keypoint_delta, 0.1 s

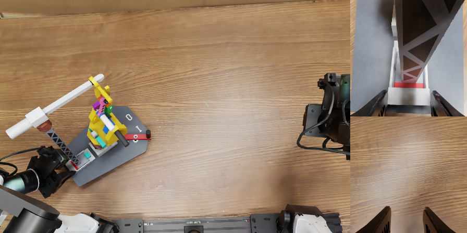R 303 663 224, 4 89 45, 100 0 -9, 32. L -343 835 134, 50 75 42, 67 -4 -74, 42. Camera 900, -3 94 33, 100 4 0

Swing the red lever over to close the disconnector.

R500500500496500501504500500 L514504511498498501517498487
